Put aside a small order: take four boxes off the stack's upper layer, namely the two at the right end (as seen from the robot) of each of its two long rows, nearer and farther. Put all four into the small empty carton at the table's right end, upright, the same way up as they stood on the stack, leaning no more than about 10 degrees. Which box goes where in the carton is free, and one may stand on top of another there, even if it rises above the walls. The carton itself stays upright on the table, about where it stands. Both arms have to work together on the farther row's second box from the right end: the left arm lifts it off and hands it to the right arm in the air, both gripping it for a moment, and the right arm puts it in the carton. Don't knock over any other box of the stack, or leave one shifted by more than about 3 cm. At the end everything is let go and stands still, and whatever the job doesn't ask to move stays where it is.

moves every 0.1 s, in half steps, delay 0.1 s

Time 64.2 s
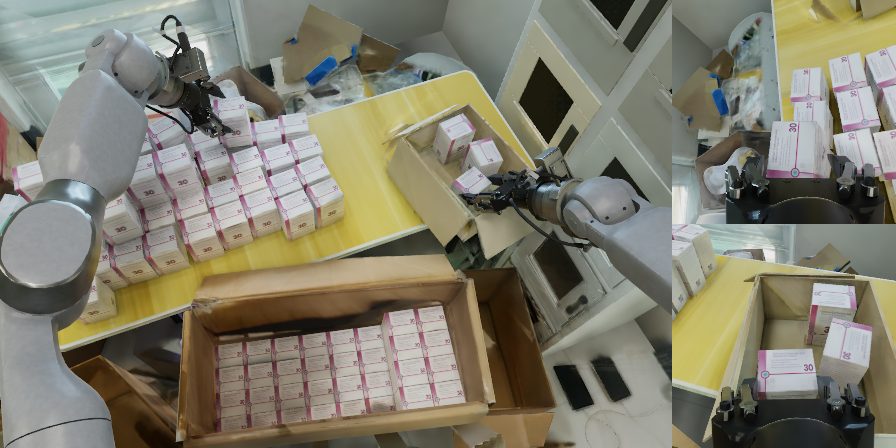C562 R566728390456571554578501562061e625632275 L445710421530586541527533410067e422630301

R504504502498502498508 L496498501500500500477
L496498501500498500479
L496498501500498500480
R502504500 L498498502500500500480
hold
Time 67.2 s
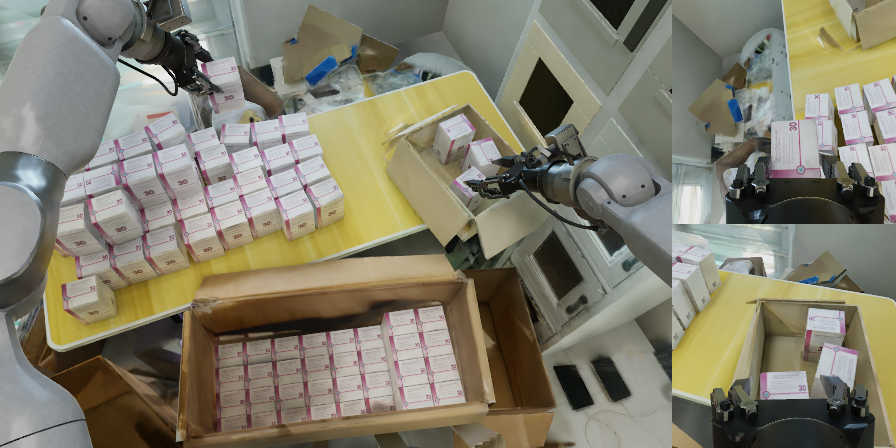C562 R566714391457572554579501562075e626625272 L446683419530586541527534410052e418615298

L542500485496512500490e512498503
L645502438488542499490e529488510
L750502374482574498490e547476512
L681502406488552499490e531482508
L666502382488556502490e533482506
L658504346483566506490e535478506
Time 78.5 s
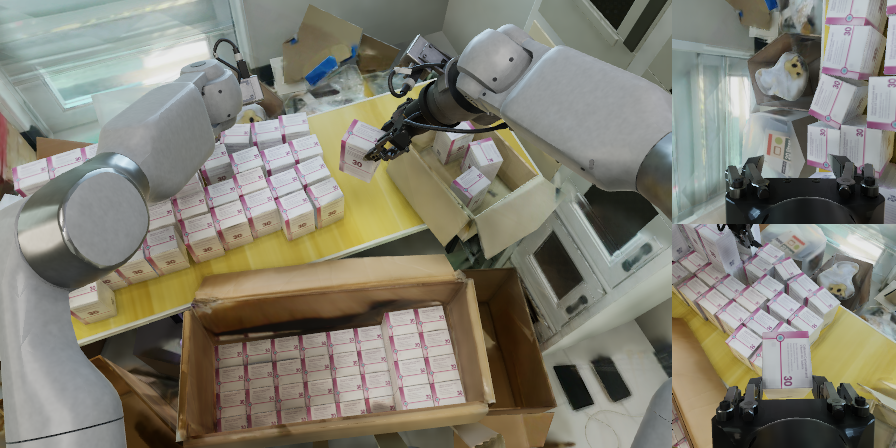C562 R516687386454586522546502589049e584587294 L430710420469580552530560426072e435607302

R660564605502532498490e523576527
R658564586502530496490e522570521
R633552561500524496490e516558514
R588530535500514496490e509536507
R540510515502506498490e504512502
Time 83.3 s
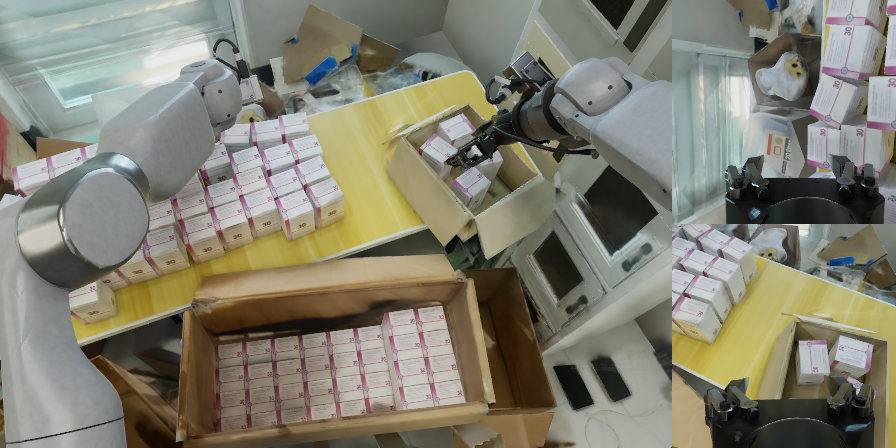C562 R553696391463587533567501574084e600591288 L430710420469580552530560426072e435608302

hold
L493504509502500502460
L484508518506500503460
L485518526504502500460
L486526529500502500460
L486530531500500502471
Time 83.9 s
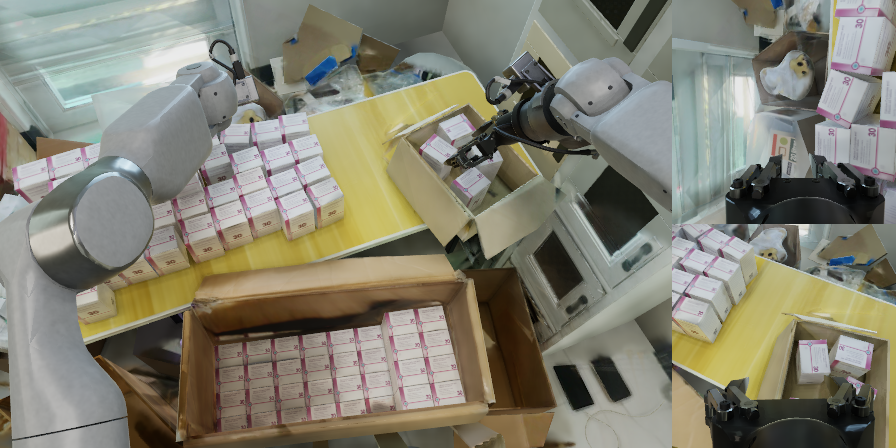C562 R553696391463587533567501574084e600591288 L427713424469578554530562427022e436612303

L492534531500500500487
L493538525
L492534519
L497524510
L501520506
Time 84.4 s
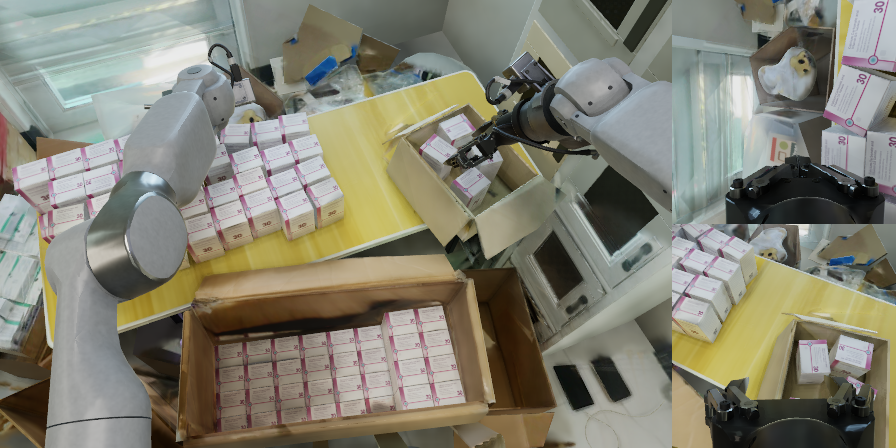C562 R553696391463587533568501574084e600591288 L424721429469579553530561427000e440626305

L503520504
L504522500
L504514500
L504510502
L504510502
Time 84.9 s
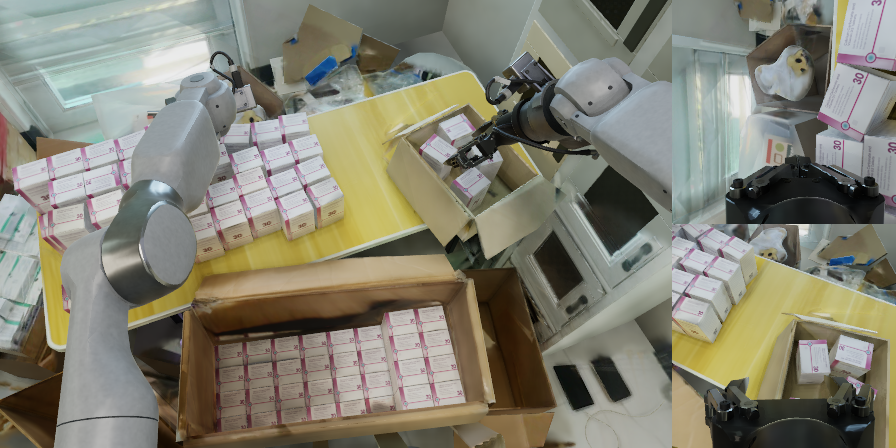C562 R553696391463587533568501574084e600591288 L424726430468578553530562427000e441631306

L504514499
L504510499
L506508501
L506508503
L506506501
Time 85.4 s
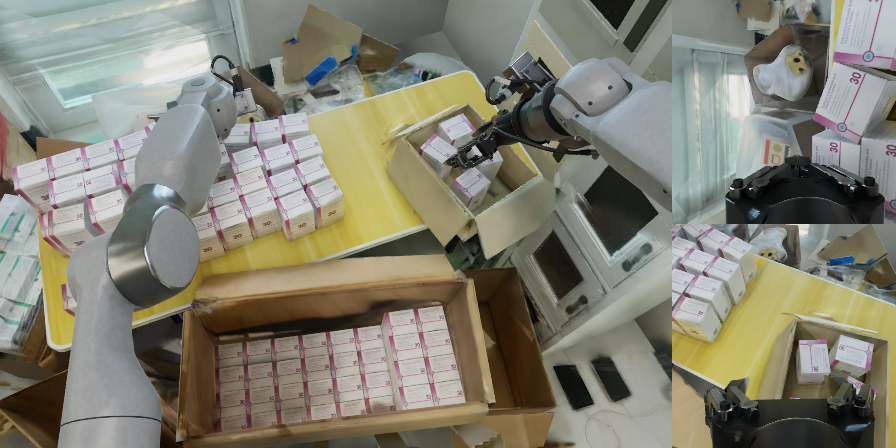C562 R553696391463587533568501574084e600591288 L424728430468578553530562427000e442633306

L504504500
hold
L504500500
L506500501
L504500500
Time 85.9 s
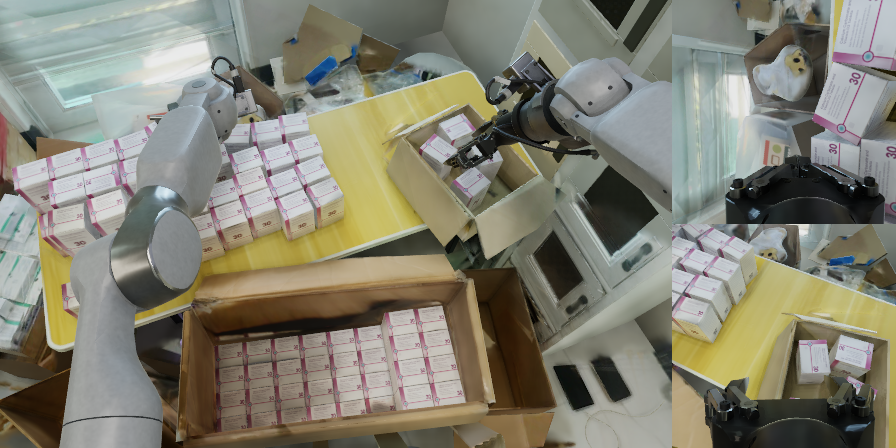C562 R553696391463587533568501574084e600591288 L424729430468578553530562427000e442634305

hold
hold
hold
L503500494
L505500489
L503500490
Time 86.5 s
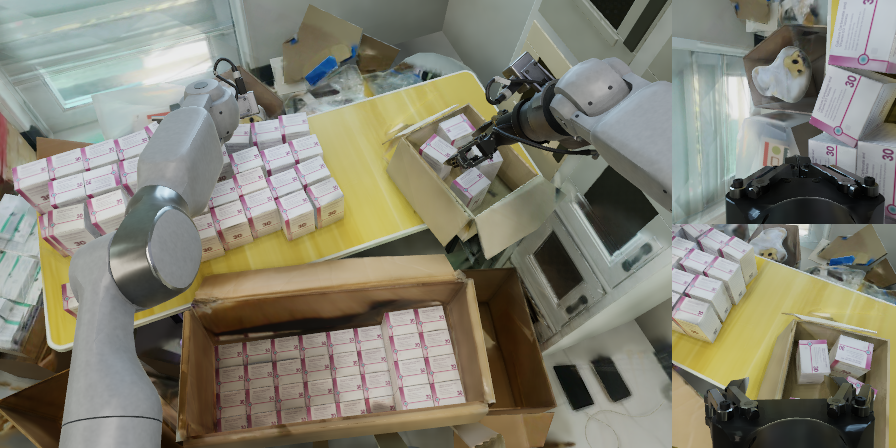C562 R553696391463587533568501574084e600591288 L425729429469578554529562427000e442633306

L503498492
L503498492
L503498492
L501498492
L501498492
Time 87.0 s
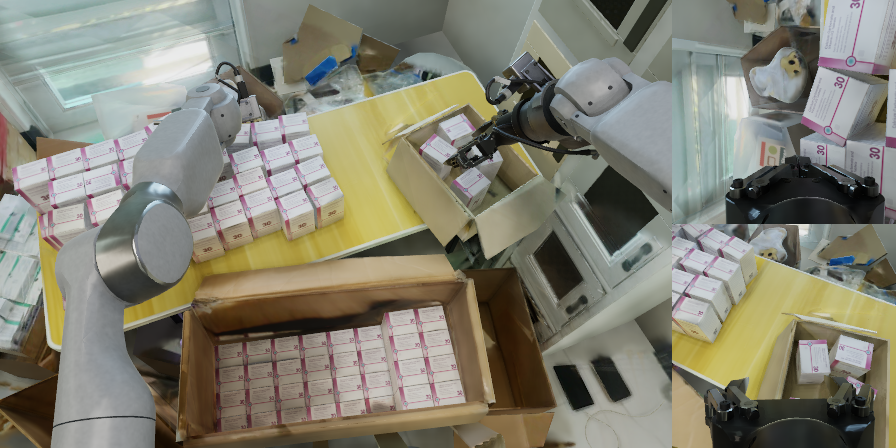C562 R553696391463587533568501574084e600591288 L426729427469578554529562427000e440629305

L501498492
L503500494
hold
hold
hold
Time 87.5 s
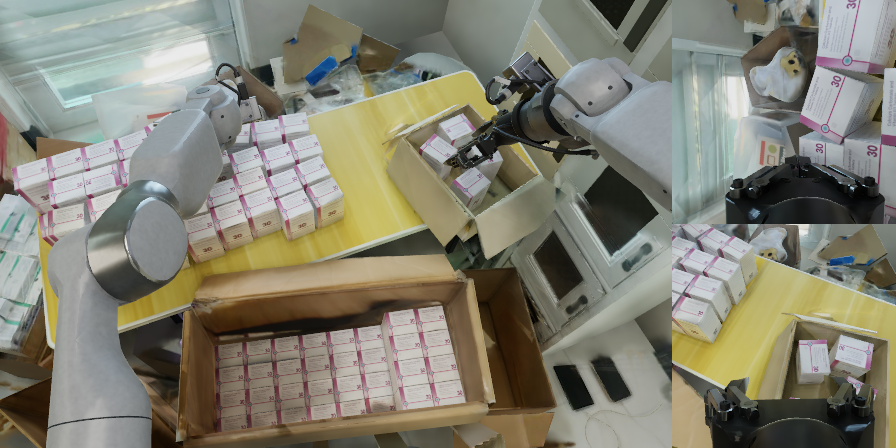C562 R553696391463587533568501574084e600591288 L426729427469578554529562427000e439627305

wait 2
L500502496
L503502494
L503502492
L503502492
L503504492
L503504492
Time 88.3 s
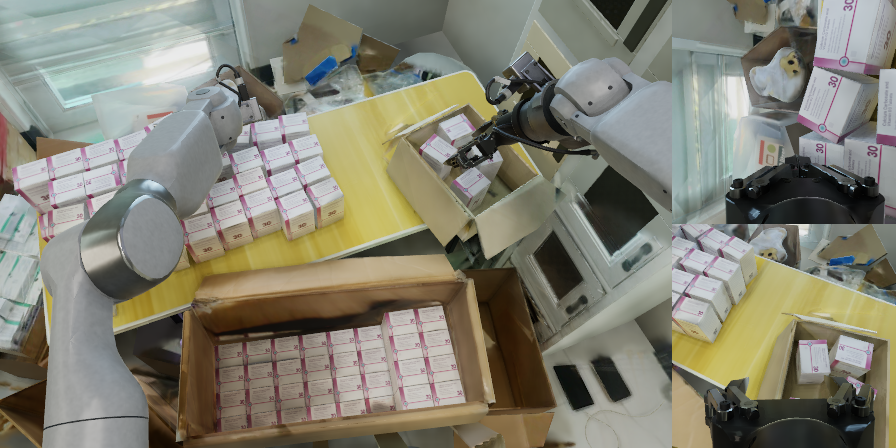C562 R553696391463587533567501574084e600591288 L426728426469578554529562427000e438626305

L503504492
L503504494
L500506496
L500506496
L500506496
L500506496
L500504496
L500504496
L502504498
L502504498
L500504498
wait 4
L503502494
L505502491
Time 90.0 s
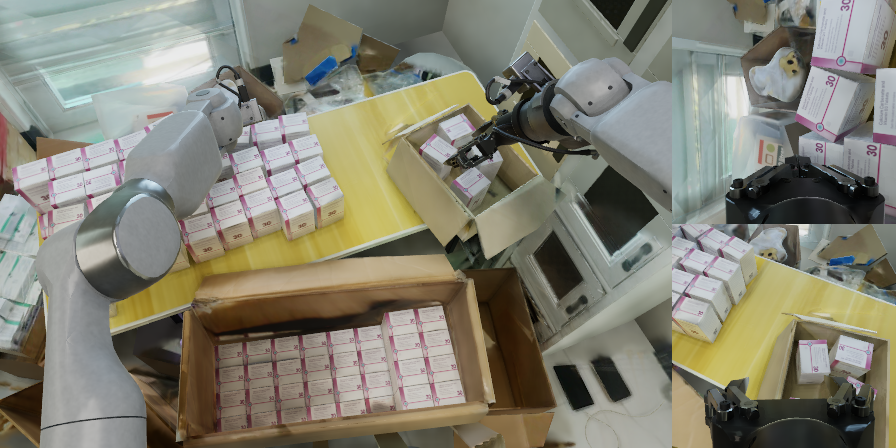C562 R553696391463587533568501574084e600591288 L426728425468578554529562427000e438625305

L505502489
L505500489
L505496491
L505496493
L504496497
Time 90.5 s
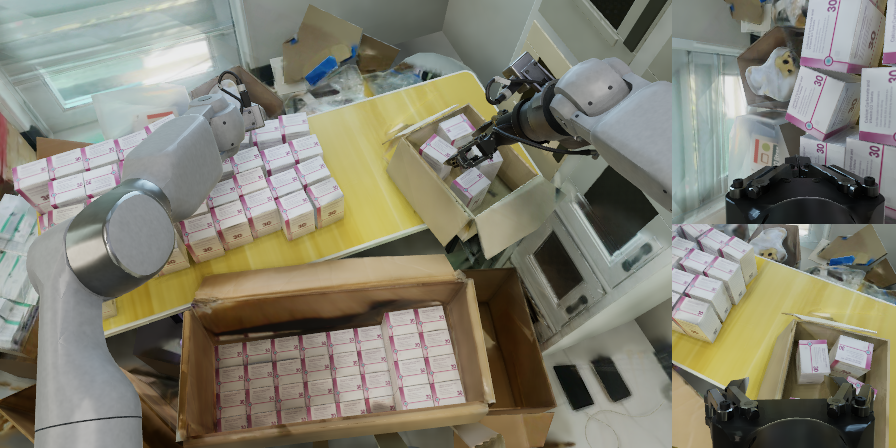C562 R553696391463587533568501574084e600591288 L427729422468578553529562427000e437623305

L502496500
L502496500
L502496500
L500496502
L500496502
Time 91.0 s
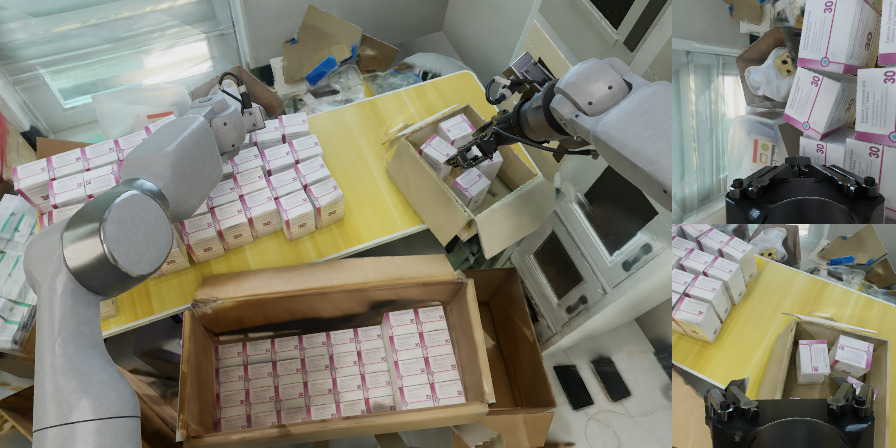C562 R553696391463587533567501574084e600591288 L428729422469578553529562427000e436622304

L500496502
L500496502
L500496502
L500496502
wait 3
L497488506
L497480510
L497458510
L499436510
L508408501504500502540
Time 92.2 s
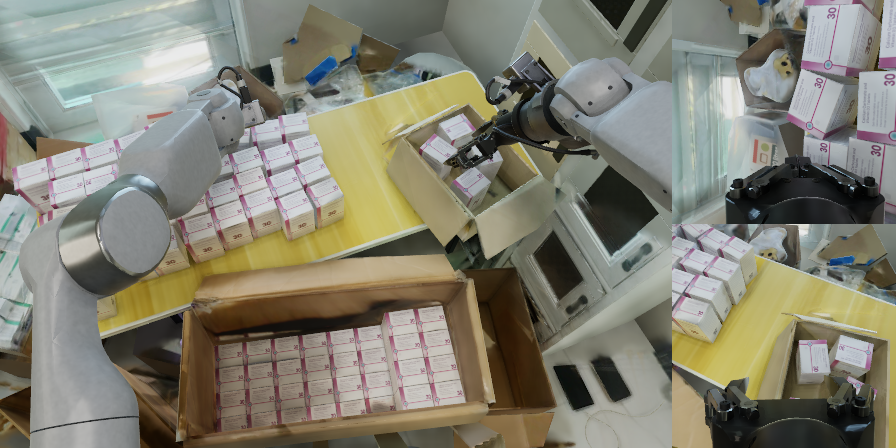C562 R553696391463587533568501574084e600591288 L428725422469579552530560426000e436618304

L513394492504500502540
L524388483504500500540
L527388475502500500540
L516432486502502502540
L504472500502502502530
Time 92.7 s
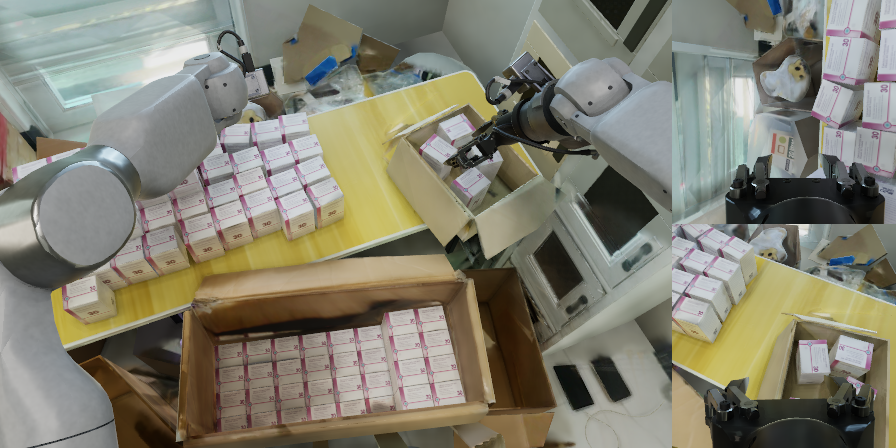C562 R553696391463587533568501574084e600591288 L433701417469579553530561427061e434600299

L494498501500500502515
L493496505502500502505
L495494505
L495494505
L496498503
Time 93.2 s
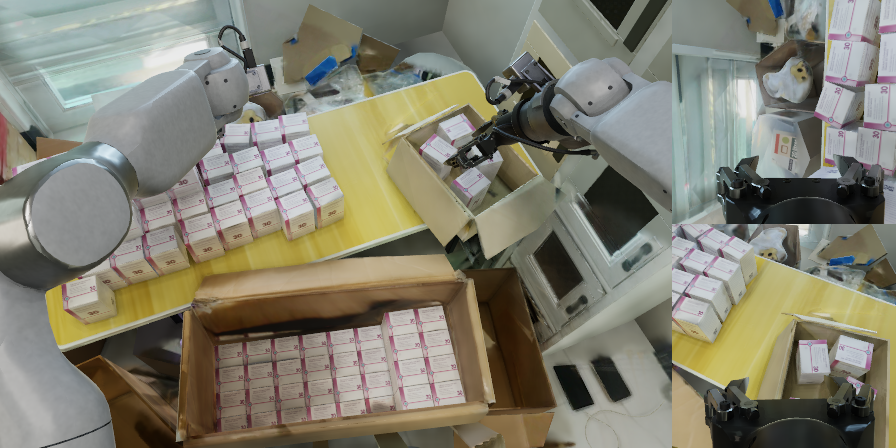C562 R553696391463587533568501574084e600591288 L434700417469579553529561427084e434598299

L498498504
L498498502
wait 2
L485494492499498494500e487492494
L447480469492492481500e453470474
L401458435485488462500e408444446
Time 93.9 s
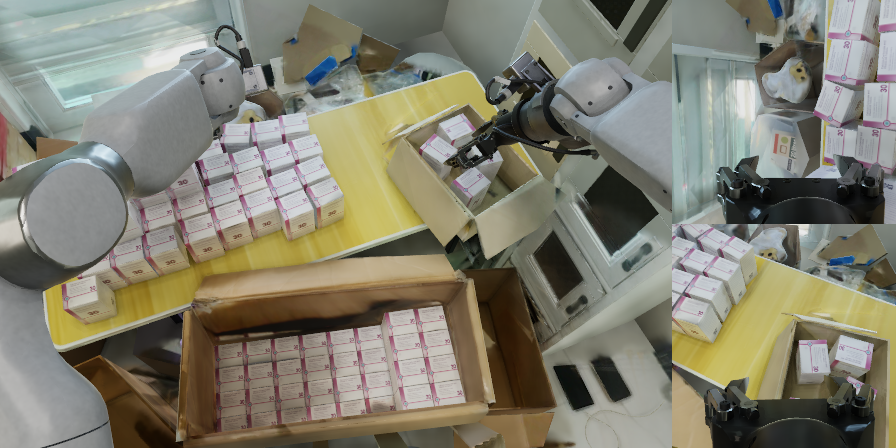C562 R553696391463587533568501574084e600591288 L432700415471580552532559426084e431596296

L383432405485486446500e374428414
L394416378486488432500e357430383
L435408359490498422500e358448365
L468402353496504421500e369472357
L497408367501510428500e392494367
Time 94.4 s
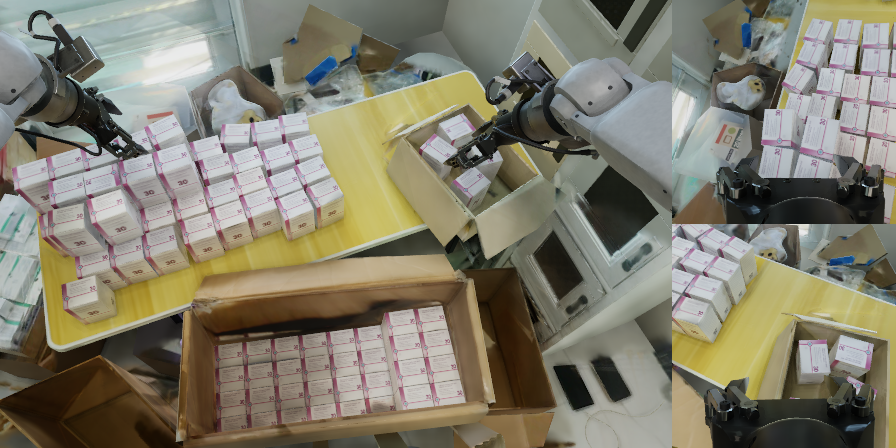C562 R553696391463587533568501574084e600591288 L412682386520590539560520422084e401583273

L511422393505512442500e419508393
L512450433504508464500e452510434
L509476473504504486500e481504471
L507492495
L502496500
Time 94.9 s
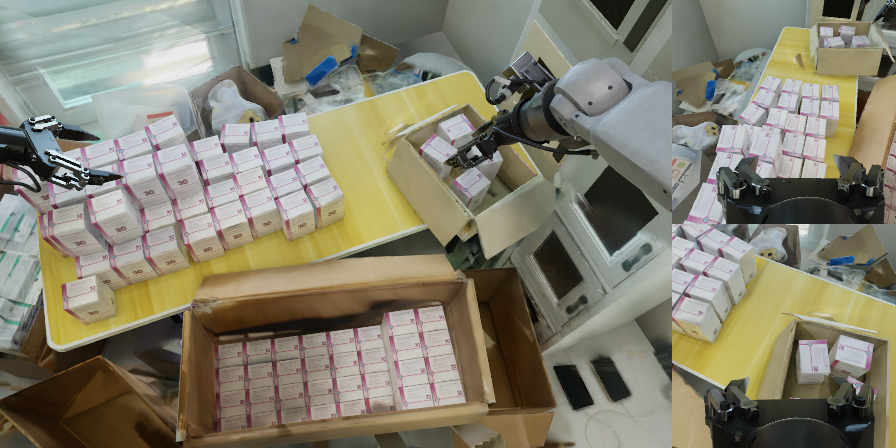C562 R553696391463587533567501574084e600591288 L413669367553576538558501419084e385584253

hold
hold
hold
hold
hold
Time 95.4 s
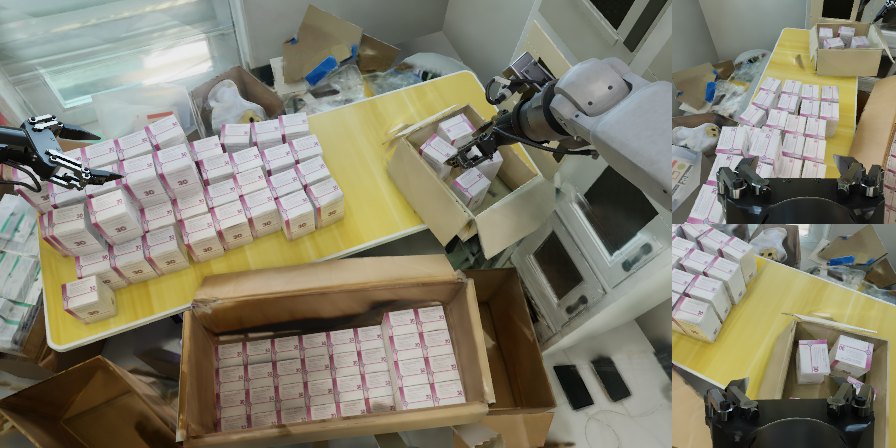C562 R553696391463587533567501574084e600591288 L414669367553576539558501418084e385584253

hold
hold
hold
hold
hold
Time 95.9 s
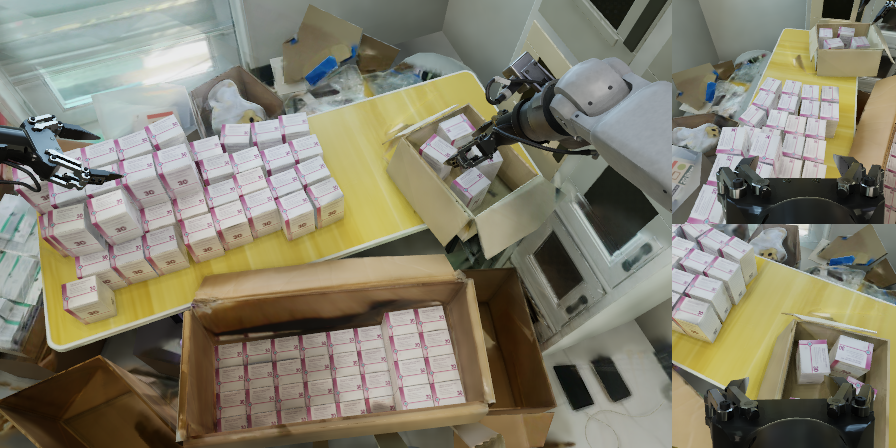C562 R553696391463587533567501574084e600591288 L414669367553576539558501418084e385584252

hold
hold
hold
hold
hold
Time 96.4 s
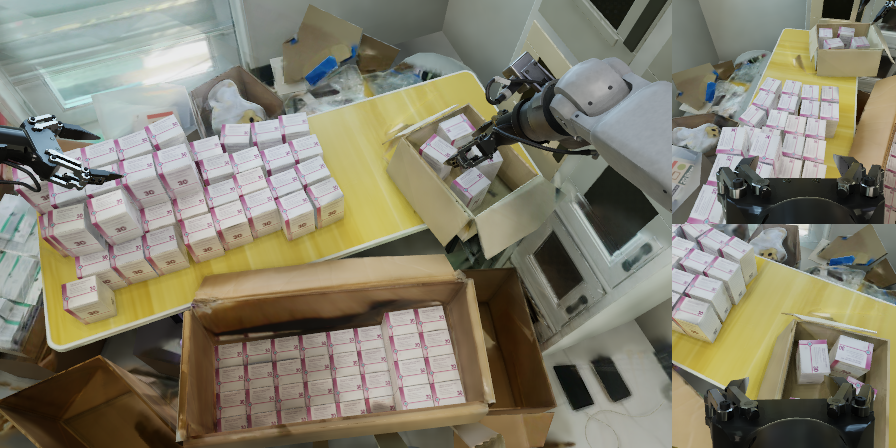C562 R553696391463587533567501574084e600591288 L414669367553576539558501418084e385584252

done
